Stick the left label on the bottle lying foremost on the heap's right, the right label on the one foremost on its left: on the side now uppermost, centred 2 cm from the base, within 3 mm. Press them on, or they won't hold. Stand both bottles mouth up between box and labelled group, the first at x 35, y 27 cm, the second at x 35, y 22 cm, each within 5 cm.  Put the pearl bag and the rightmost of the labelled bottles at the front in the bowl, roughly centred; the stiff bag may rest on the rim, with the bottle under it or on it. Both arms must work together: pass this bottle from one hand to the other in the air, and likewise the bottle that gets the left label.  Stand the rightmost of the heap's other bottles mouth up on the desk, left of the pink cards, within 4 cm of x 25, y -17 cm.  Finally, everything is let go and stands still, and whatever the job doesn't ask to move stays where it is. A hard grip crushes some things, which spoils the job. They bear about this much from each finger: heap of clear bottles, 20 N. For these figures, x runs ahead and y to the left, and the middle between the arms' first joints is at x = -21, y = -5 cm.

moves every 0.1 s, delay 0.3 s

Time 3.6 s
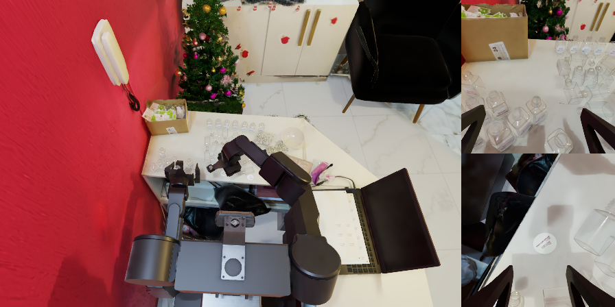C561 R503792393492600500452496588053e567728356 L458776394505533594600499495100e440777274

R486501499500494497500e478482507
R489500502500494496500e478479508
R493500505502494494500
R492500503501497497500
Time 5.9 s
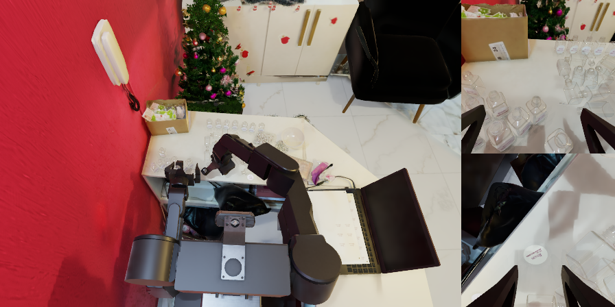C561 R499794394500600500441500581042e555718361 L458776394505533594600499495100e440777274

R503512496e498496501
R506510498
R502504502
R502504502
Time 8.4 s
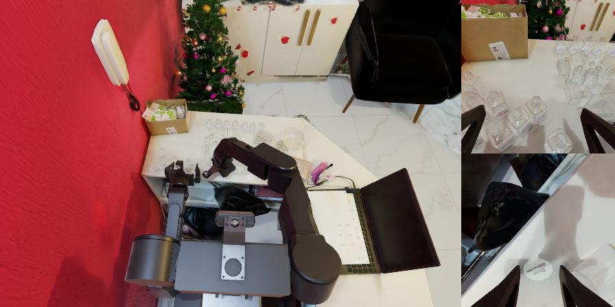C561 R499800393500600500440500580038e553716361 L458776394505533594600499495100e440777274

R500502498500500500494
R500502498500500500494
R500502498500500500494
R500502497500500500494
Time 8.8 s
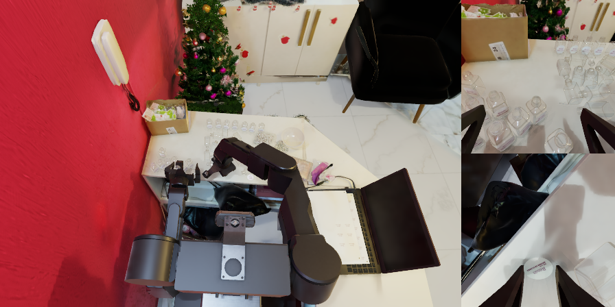C561 R500800394500600500440500580031e553716361 L458776394505533594600499495100e440777274

R500502498500500500495
R499502497500499500495
R504479497499499501507
R508455498
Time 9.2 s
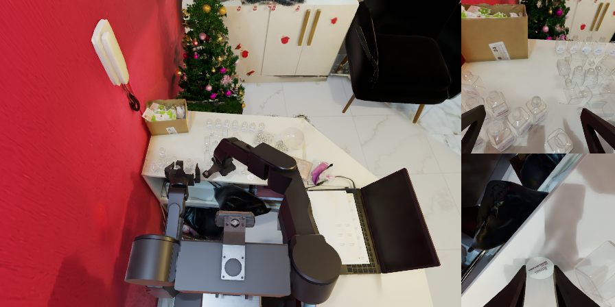C561 R500800394501600501440500580028e554716361 L458776394505533594600499495100e440777274

R523449504501505503500
R539454514504510502500
R547473511502512501500
R541487507502511501500
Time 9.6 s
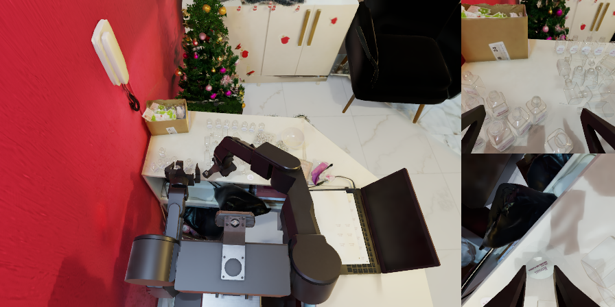C561 R503791391502600498444503583028e561715361 L458776394505533594600499495100e440777274

R529491503502508501500
R520491500501505502500
R517495502501504502500
R514499501500504502500
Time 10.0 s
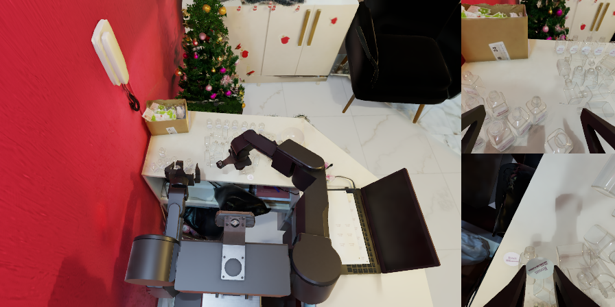C561 R520786395502600500460501592028e577712360 L458776394505533594600499495100e440777274

R512500501500503501500
R510500500501502501500
R508498501501502502500
R508497500
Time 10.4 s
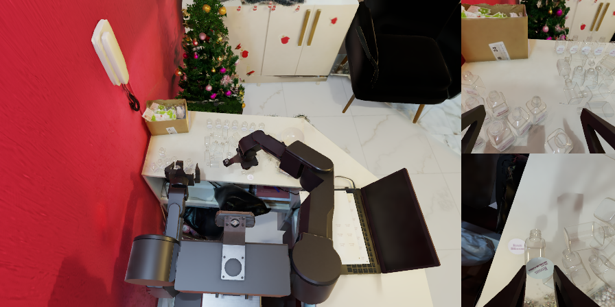C561 R526787395502600499466501594028e583712359 L458776394505533594600499495100e440777274

R508497502501501501500
R506496502
R503498501
R502500501
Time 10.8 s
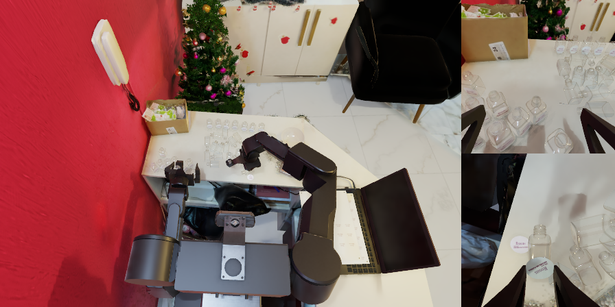C561 R529788395501600499470502595028e585713358 L458776394505533594600499495100e440777274

R501498501
R501496502
R501494503
R501494503
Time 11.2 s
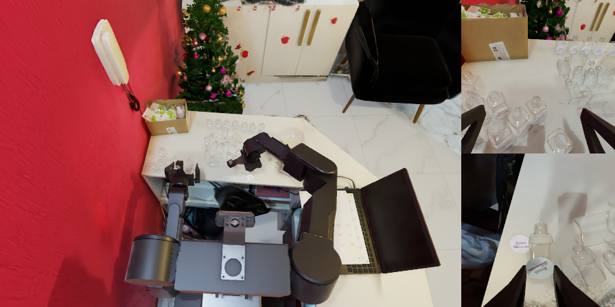C561 R529790394501600499470502595028e586714357 L458776394505533594600499495100e440777274

R501494503
R501494503
R502495502
R501496502
R500497501
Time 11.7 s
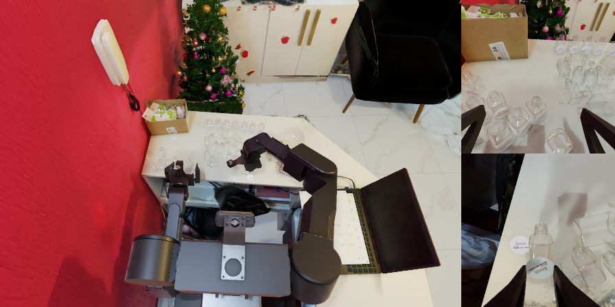C561 R529790395501600499470501595028e586714357 L458776394505533594600499495100e440777274

R499498500
hold
hold
hold
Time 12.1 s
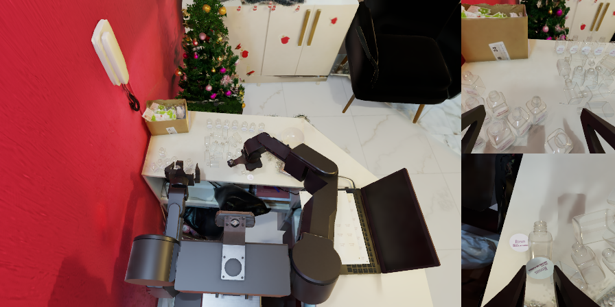C561 R529789395501600500470501595028e587714357 L458776394505533594600499495100e440777274

hold
R502504501
R503508502500499500500
R503509503
R501509502
R501509501
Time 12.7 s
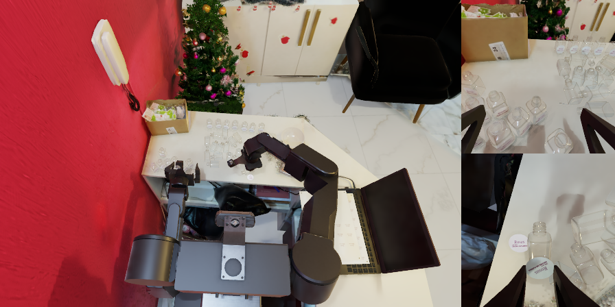C561 R529789395500600501468499595028e587714357 L458776394505533594600499495100e440777274

R500510499
R500509500
R499509500
R499509500
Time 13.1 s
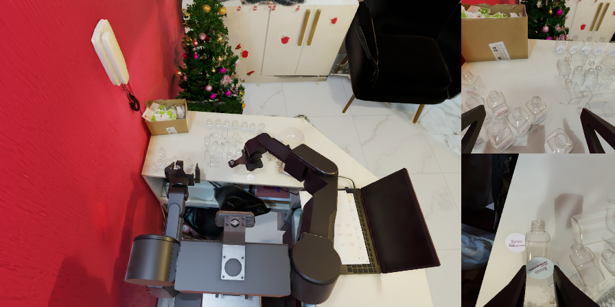C561 R530791396500600501468499595028e587714357 L458776394505533594600499495100e440777274

R498509499
R497508499
R496506499
R496504500
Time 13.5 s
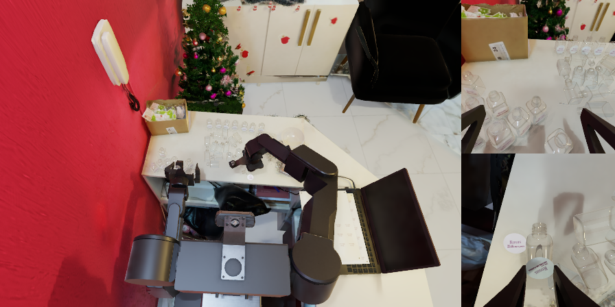C561 R531793396500600501468499595028e587715357 L458776394505533594600499495100e440777274

R496504499
R496497498
R497491496
R503489494
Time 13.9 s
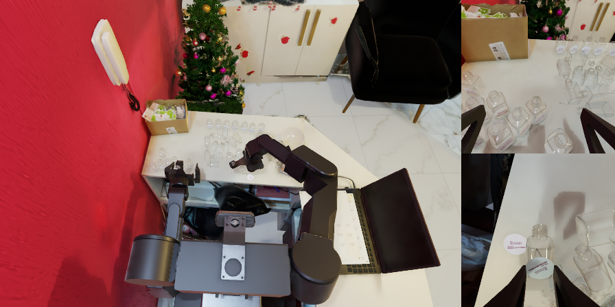C561 R531793396500600501469499595028e587716357 L458776394505533594600499495100e440777274

R510489495
R517492494
R520495497
R516496497
